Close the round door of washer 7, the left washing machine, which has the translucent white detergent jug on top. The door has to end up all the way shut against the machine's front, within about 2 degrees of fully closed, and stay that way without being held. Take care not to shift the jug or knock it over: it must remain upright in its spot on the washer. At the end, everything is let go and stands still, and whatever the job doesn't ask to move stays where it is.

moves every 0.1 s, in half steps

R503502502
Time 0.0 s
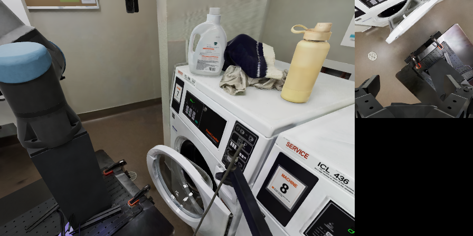C533 R470505409498600499504499400085

R511508504
R523518509500498500500
R536532514
R546544520501496498500
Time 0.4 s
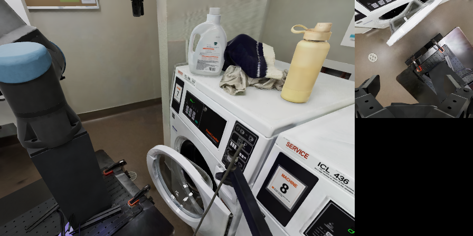C533 R475509411499600499505499400085

R556556523501496498500
R563568527501494498500
R566582529501494498500
R570592531501492498500
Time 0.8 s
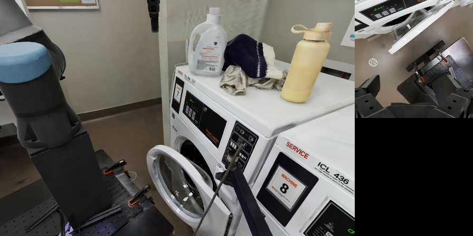C533 R485519415501600500508500400085

R569604533501492498500
R567614532501490498500
R562624532502490497500
R557632529502490497500
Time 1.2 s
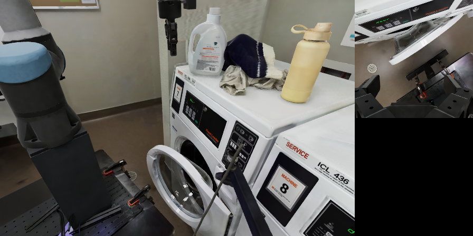C533 R500541422504600501514501401085

R549640527502490497500
R540646523501490498500
R528650519502490497500
R519652516500490496500
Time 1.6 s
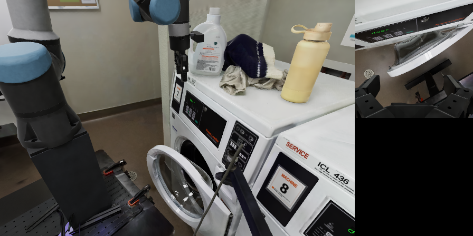C533 R508567426507600503520502402085

R506652510500488496500
R494650506499488497500
R481646501501488498500
R471640497502490497500
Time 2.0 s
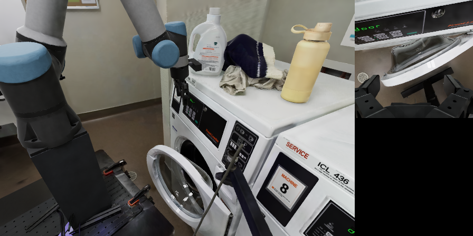C533 R508593427510599504527502404085

R463632492502490497500
R454624487500490496500
R446614485500488496500
R440604483500490496500
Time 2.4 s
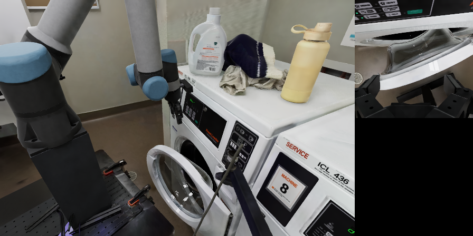C533 R501615425513599506533501406085

R437592481501490498500
R434582478501490498500
R434572478499490497500
R435562476499492497500
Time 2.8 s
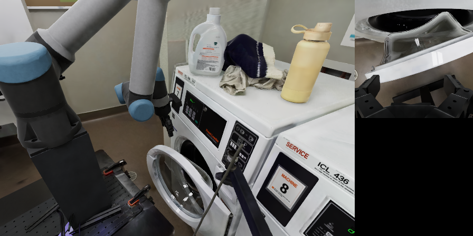C533 R491630422516598508539501408085

R437552477499494497500
R441542477501494498500
R445534479501494498500
R451526481501494498500
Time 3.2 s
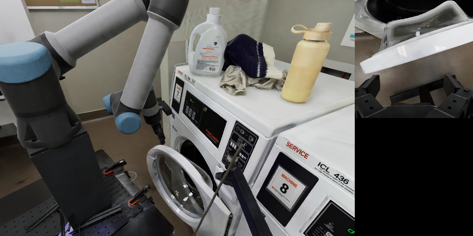C533 R482636419517598509542501409085

R458520485498494499500
R466516487
R474512489
R480508491
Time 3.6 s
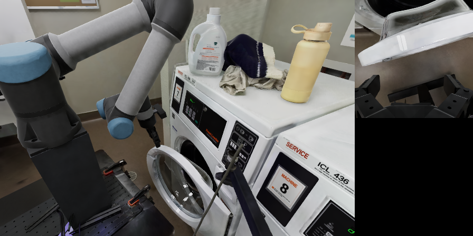C533 R476640416518598509544500410085

R489502496
R492500498
R495500497
R495500497
R495500497
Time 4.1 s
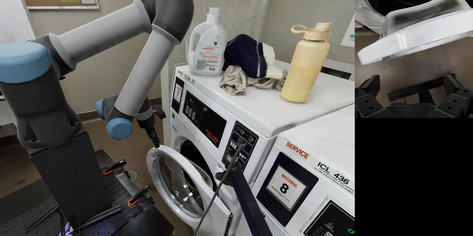C533 R476640416518598509544500410085

R497500498
hold
hold
hold
R500512500501498498460
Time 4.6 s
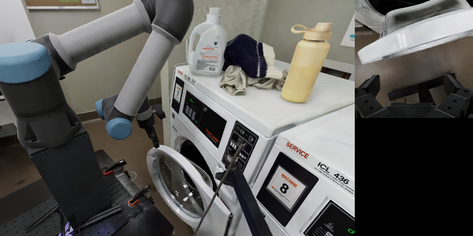C533 R475640416518598509544500410085

R500524500501498498460
R500534500500500500460
R502532501500502500460
R502532501500500500460
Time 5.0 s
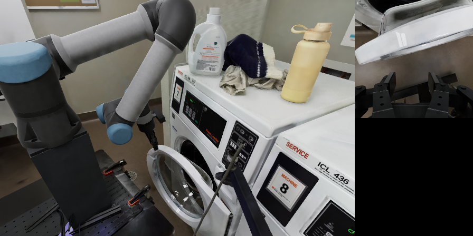C533 R475645416518598509544500410040

R502532501500500500460
R503534502500500500464
R503532502501500498479
R503532502501500498494
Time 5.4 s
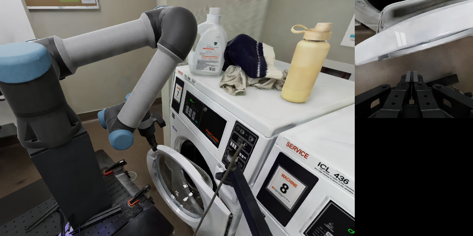C533 R475651416518598509545500410001

R502532501
R503534502
R503534502
R503532502
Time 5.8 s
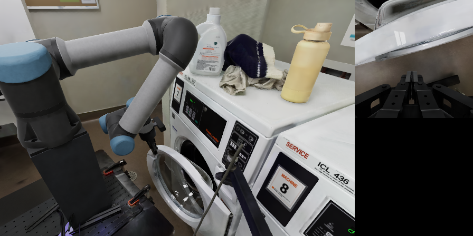C533 R475657416518598509544500410001

R502532504
R504532505
R504532505
R506532506
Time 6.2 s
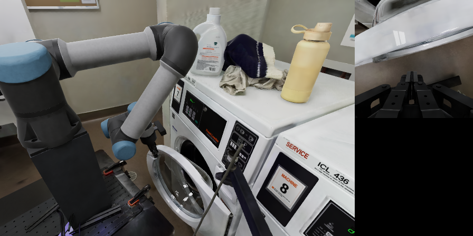C533 R476663416518598509544500410001

R508532507
R511532509
R511530509
R513526514
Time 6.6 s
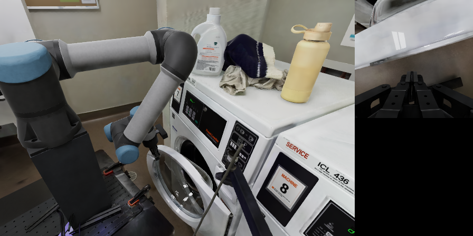C533 R477668418518598509544500410001

R518522517
R520520521
R521518519
R522510522
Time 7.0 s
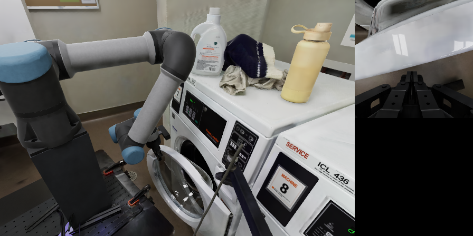C533 R480672421518598509544500410001

R525504524502500497499
R527500525
R527500525503500495499
R529498526502500492499
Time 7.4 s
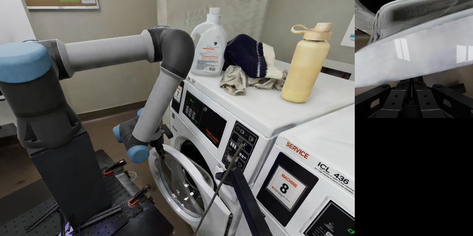C533 R484673425519598510544500410001

R530498527504500489499
R530496527504500489499
R529498526506500490499
R527498525505498491499
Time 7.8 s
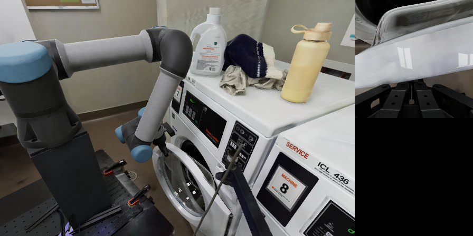C533 R489672429525596513544500410001

R530498524506498490499
R528498523505500491499
R528500523506500490499
R528500523505500491499
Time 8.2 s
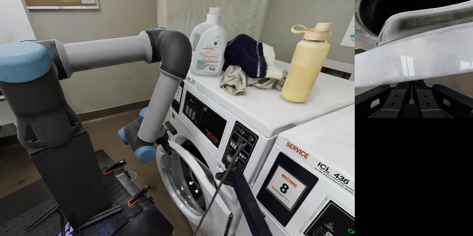C533 R493672433530594516545500411001

R528498523504500489499
R528498523503500490499
R528498523504500489499
R519500516504500493499
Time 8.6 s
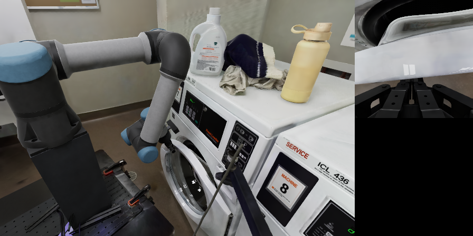C533 R498672436536592518545500410001

R518500513503500495499
R518500513503500495499
R521498515504500493499
R520498514504500493499
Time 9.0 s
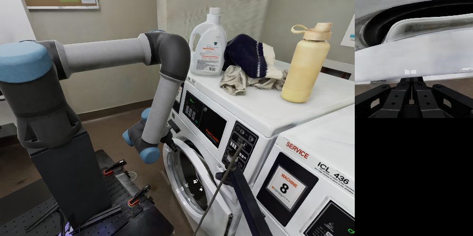C533 R501672438539590519544500410001

R518498513503500495499
R516500512503500495499
R513500510
R511500509
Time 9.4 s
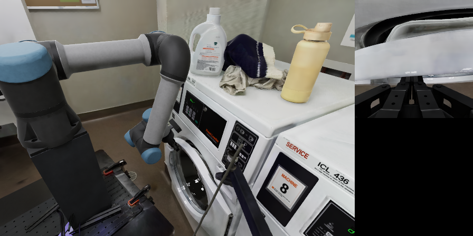C533 R503672440541589521544500410001

R511498509502500497499
R513498510
R513498510
R511498509
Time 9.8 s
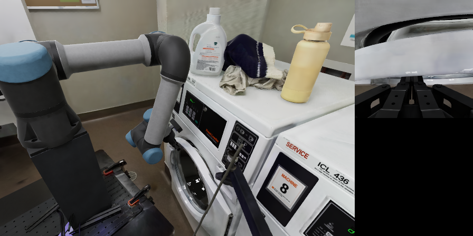C533 R505673441542588521544500410001

R511498509502500497499
R511496509
R511496509
R509496505
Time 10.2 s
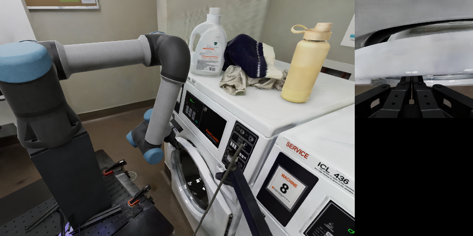C533 R506673441543588522544500410001

R510496506
R510496506
R511496509502500497499
R511496509
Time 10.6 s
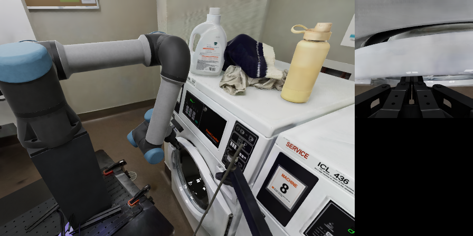C533 R507673442543587522544500410001

R511496509
R509496505
R509496505
R510496506
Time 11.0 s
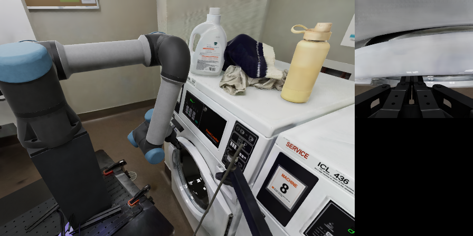C533 R508673442544587522544500410001

R512496507
R510494506
R509494505
R507494504
R507496504
R507496504
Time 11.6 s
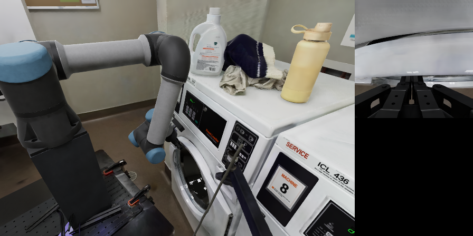C533 R508673443544587522544500410001

R505496503
R503496502
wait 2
R492492498
R483484493
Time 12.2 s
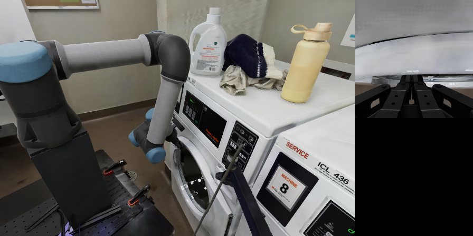C533 R508672443544587522544501410001

R485486494
R483486493499500497540
R482486492499500497540
R475480488500500500540
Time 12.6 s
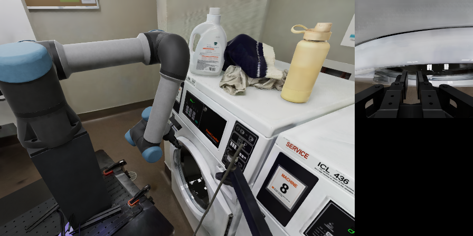C533 R505668441545586522544500410019

R475480488499500502540
R475480488499500502540
R475480488500500500540
R475480488500500500536
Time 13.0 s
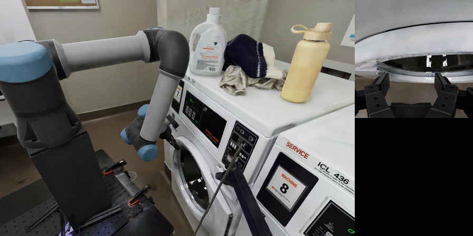C533 R502665440545587522544500410061

R475480488500500500524
R482488492499500502512
R483486493
R482482492
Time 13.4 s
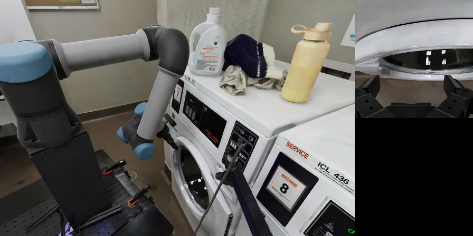C533 R498661438545587522544500410085

R478476490
R478476490
R485484494
R490494497
